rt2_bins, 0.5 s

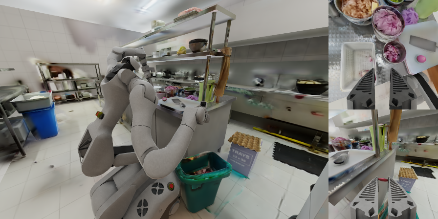R 472 -247 -13, 82 40 -41, 42 -91 -3, 35. L 480 461 139, 21 -18 -96, -29 -95 12, 58. Camera -283 -690 352, 60 72 -34, 77 -64 -1

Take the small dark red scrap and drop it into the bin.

0 132 100 78 118 150 102 194 131 174 119 141 126 138 126
